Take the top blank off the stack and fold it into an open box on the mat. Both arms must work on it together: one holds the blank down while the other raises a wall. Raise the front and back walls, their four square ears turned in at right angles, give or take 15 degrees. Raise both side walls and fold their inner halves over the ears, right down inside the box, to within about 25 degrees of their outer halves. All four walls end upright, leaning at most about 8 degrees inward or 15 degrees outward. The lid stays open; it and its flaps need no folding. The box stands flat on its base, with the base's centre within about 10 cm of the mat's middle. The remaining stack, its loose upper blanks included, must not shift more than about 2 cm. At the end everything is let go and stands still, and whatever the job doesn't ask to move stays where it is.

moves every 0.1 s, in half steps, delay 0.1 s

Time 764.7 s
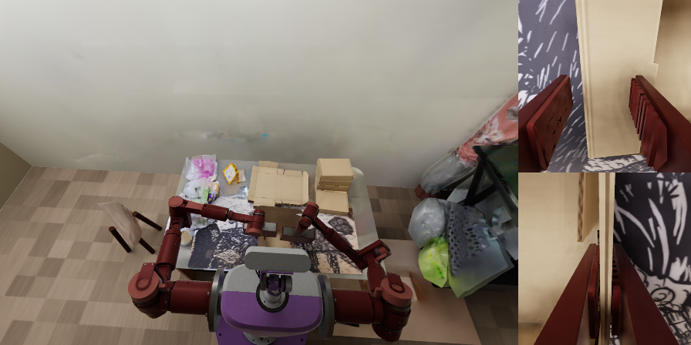C556 R548817352494600501599506490004e628782322 L506808356505600500599495490034e412737366

L494522500500500500490
L490522501500500500491
L490518501498500500485
L492514500498500500487
L494508500500500502490
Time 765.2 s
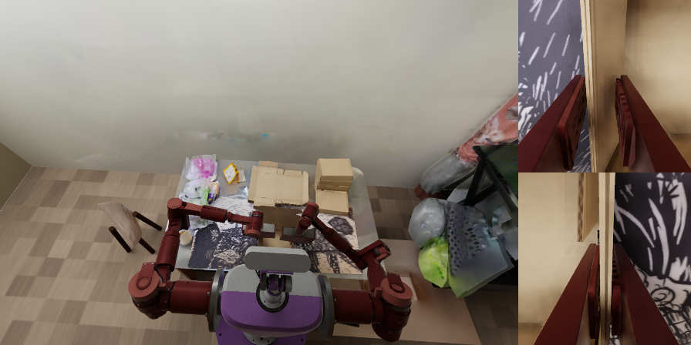C556 R548817352494600501599506490004e628782322 L505813357505600499599495490016e410739365

L496504500500500504494
hold
hold
hold
hold
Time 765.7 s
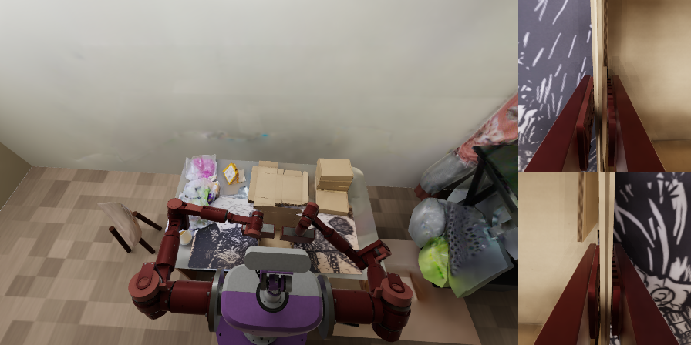C556 R548817352494600501599506490004e628782322 L504814357504600499599496490007e410739365

R498498500500500500518 L500498500500500500515
R498496500500500500518 L500496498500500500515
R500482500500500500507 L500482500500500500505
R500468500 L500468500
R500442498 L502440500
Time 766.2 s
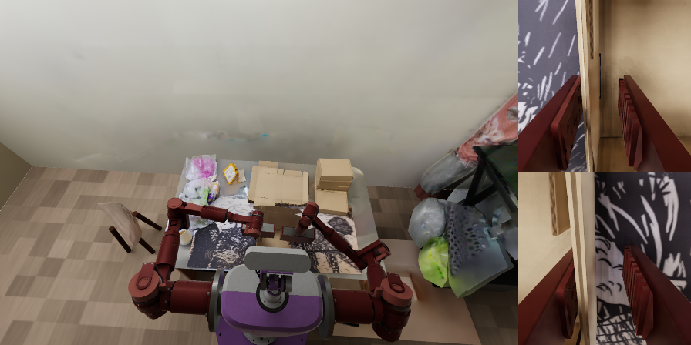C556 R549816352495600501599505490022e628782322 L503812357503600499599497490021e409738365

R500422500 L502420500
R527410488503500512518 L472426496499500486518
R557406477503500524518 L439440489498500472518
R579430476503502526526 L417452493498498472526
R583452477503502524520 L414456495499498474521
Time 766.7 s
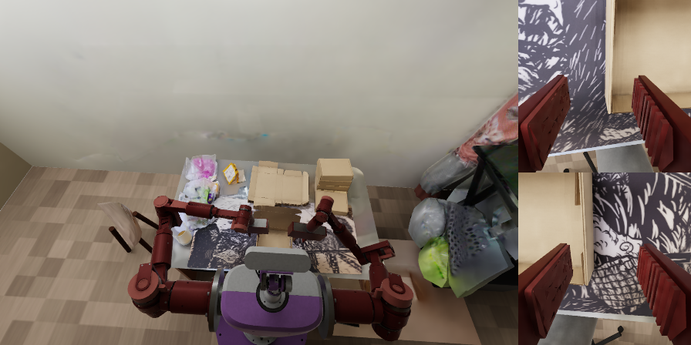C556 R556794349484599502598517490047e631779324 L496794355515599498598485490046e396734364

R563472482501500516516e592486453 L436472498497498482516
R541484490501500510510e574480470 L456486498497498490510
R522494497 L480494497e473518479
R508500498 L494498498e493516490
hold
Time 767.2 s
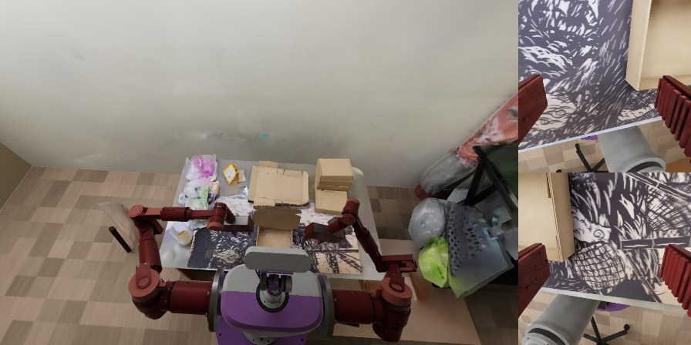C556 R568788346473596504596527490070e648777315 L483789354527596497596473491069e375737355

hold
hold
hold
hold
hold
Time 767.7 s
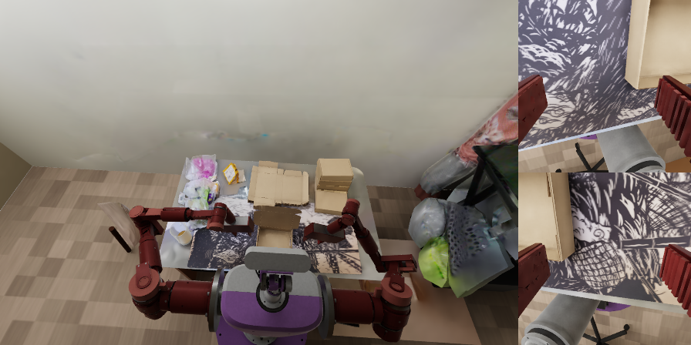C556 R568788346473596504596527490070e648777315 L484789354527596497596473491069e375738355

hold
hold
hold
hold
hold
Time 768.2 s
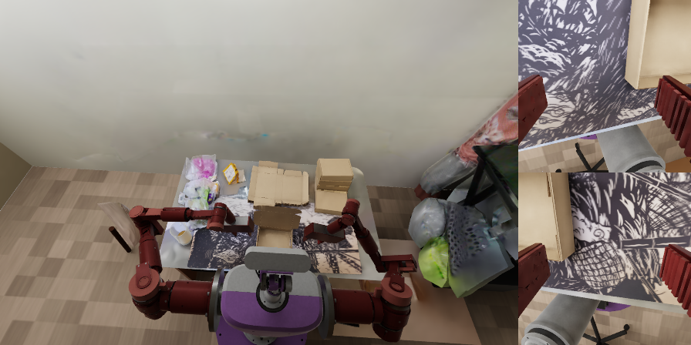C556 R568788346473596504596527490070e648777315 L484789354527596497596473491069e375738355

hold
hold
hold
hold
hold
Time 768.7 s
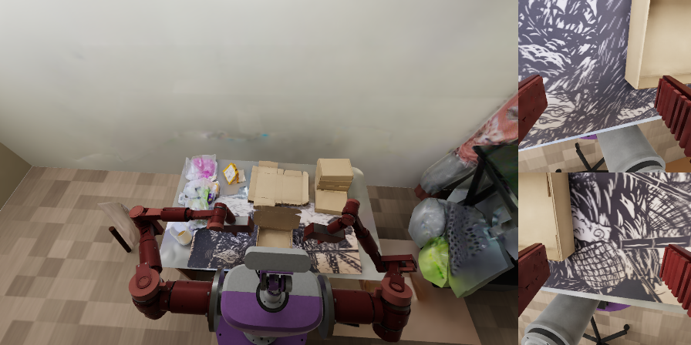C556 R568788346473596504596527490070e648777315 L484789354527596497596473491069e375738355

done
